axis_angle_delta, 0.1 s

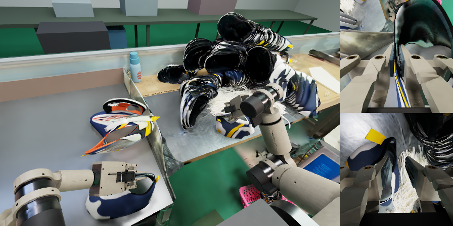R 546 -565 106, 53 -18 -83, 82 -16 55, 26. L 415 -95 86, 13 -69 -71, -84 30 -45, 7. Base. Head -26 45. Camera 164 -25 631, 63 -37 -69, -43 -90 9

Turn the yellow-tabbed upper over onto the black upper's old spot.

right rotation: -0.57 -0.05 0.82 0.1; gripper: 2.6
left position: 0.0 0.0 0.0; rotation: 0.79 -0.15 0.59 0.1; gripper: 3.4
base: 0.0 0.0 0.0
head: 0.1 0.0
